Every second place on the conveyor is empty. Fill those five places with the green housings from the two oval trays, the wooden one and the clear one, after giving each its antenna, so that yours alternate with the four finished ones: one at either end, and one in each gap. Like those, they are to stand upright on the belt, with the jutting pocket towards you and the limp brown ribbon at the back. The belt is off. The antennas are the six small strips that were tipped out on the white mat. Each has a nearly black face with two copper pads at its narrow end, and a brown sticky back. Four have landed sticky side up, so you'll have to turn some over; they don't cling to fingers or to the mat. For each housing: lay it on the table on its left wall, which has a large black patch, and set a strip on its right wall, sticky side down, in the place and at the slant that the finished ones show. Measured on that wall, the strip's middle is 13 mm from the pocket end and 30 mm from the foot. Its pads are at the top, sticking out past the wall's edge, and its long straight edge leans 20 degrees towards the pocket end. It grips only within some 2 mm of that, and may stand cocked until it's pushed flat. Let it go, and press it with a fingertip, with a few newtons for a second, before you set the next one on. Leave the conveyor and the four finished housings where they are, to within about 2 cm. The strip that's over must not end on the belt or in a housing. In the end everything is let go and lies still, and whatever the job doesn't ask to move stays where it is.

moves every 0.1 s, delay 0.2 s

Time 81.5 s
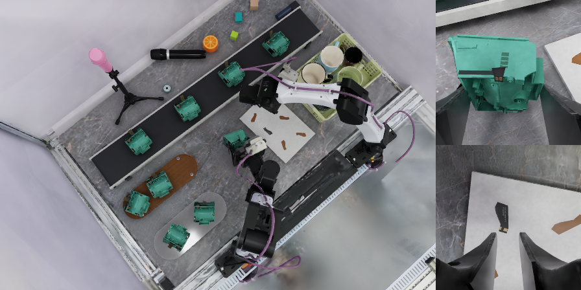C579 R546840355527588540583500445022 L516835318453523585588512545064

L498482519516496494490
L498484517515496495490
L499486515513497495490
L499488514512497496490
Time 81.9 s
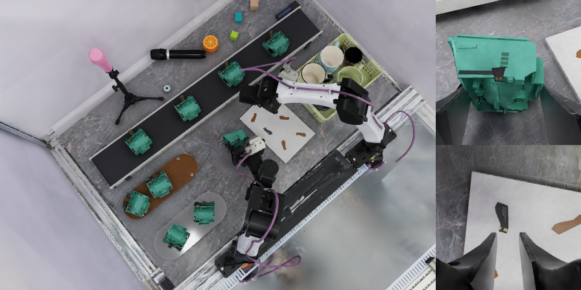C579 R546840355527588540583500445022 L515840319453522585588510546064

L499490512510497496490
L498493511508497497490
L498496510507497497490
L498496509506497497490
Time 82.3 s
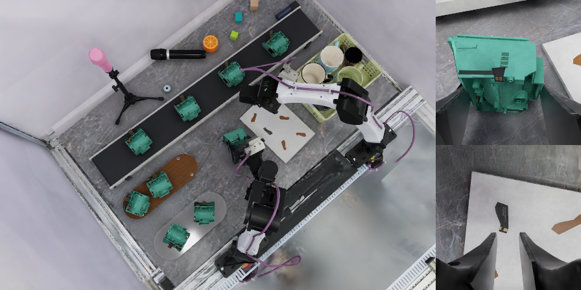C579 R546840355527588540583500445022 L516841321453518586588507547064

L498496508505498497490
L498496506504498498490
L498495506504498498490
L498495506503498498490
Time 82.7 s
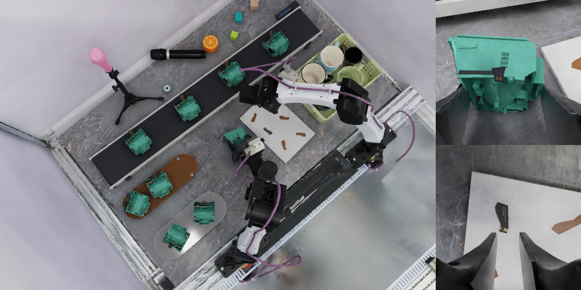C579 R546840355527588540583500445022 L516841321452516586588505548064

L498495506503498498490
L498495506503498498490
L499495505503498498490
L500495503503499499490
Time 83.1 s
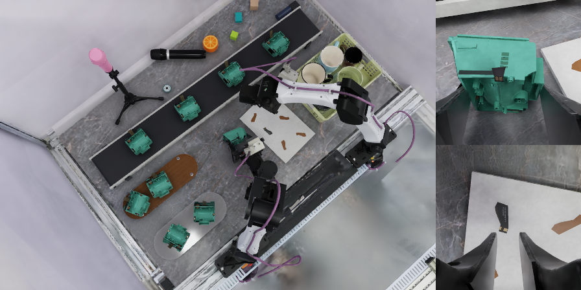C579 R546840355527588540583500445022 L515841322452516586588504548064

L500496502
L500496501
L500496501
L500495501
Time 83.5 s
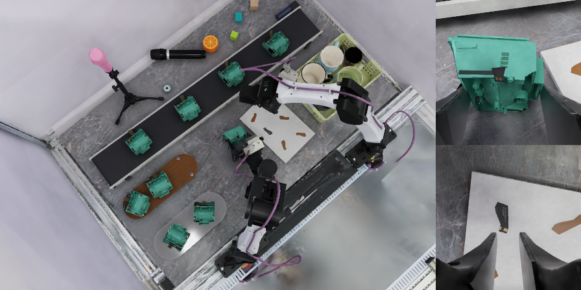C579 R546840355527588540583500445022 L515841323452516586587503549064

L500495501
L500496501
L500496501
L500498500
hold
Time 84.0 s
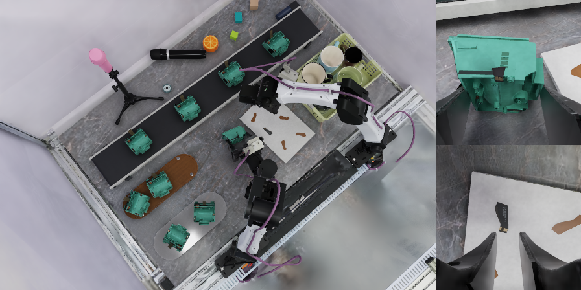C579 R546840355527588540583500445022 L515840323451515586587502549064

hold
hold
hold
hold
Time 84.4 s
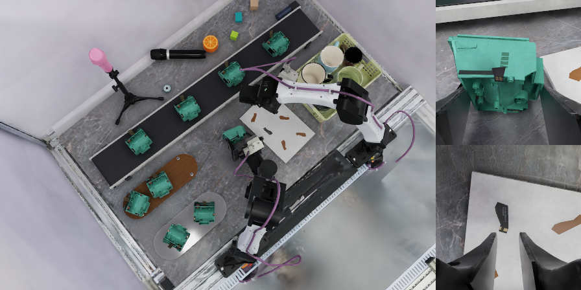C579 R546840355527588540583500445022 L515839323451513586587501549064

R499506501 L500501499499500500519
R498510502500499499500 L500501499499500500519
R498513502 L500501499499500500517
R497515503
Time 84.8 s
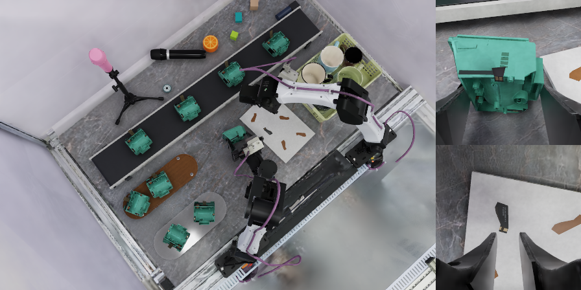C579 R546840355527588540583500445022 L515839323451513586587501549073

R497512503
R498511502
R499511502
R500513502
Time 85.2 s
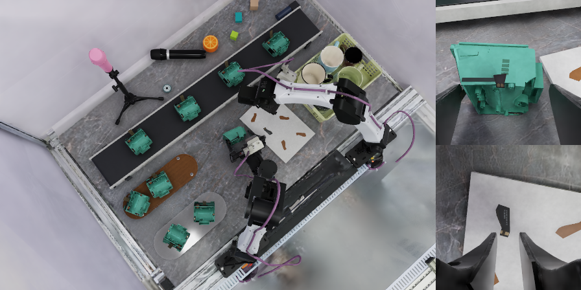C579 R546843355527588540583499445022 L515839323451513586587501549082

R502515501
R504514501
R505512501
R504510501
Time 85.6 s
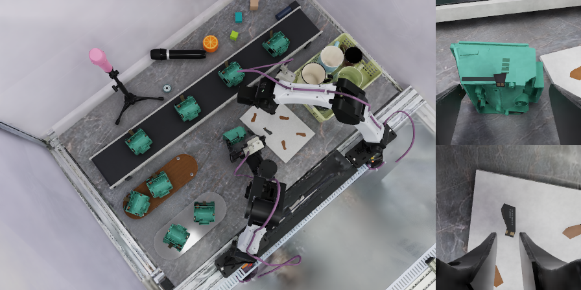C579 R544844355526588540583501445022 L515840323451514586587502549082

R504509501
R504507501
R503505501 L501498501
R502501501 L501498501
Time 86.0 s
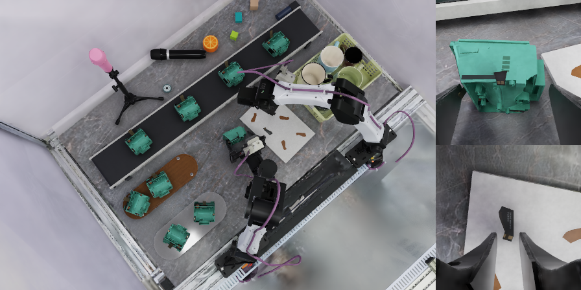C579 R545846355526588540584500445022 L515840323451515586587502549082

L501498501
R501499502 L500498500
R500499502 L500498501
hold
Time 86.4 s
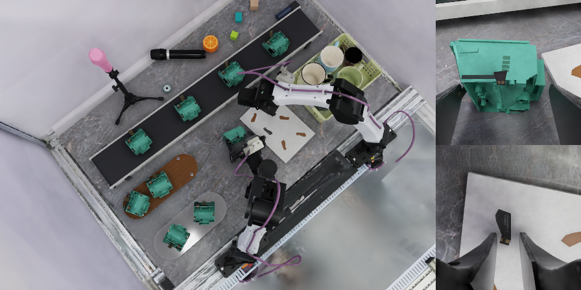C579 R546848355527588540584499446022 L515840323451515586587502549082

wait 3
R500500500
R499502500
R499503500
R499504500
R500506499499500500500
R501507499
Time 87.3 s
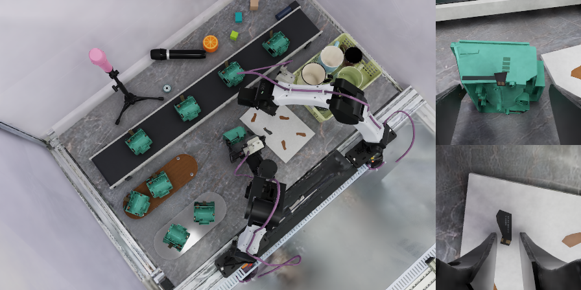C579 R545848355527588540584499446022 L515840323451514586587502549082

R502509498498500498500
R502510497497500498500
R502509497497500498500
R502509497497500498500
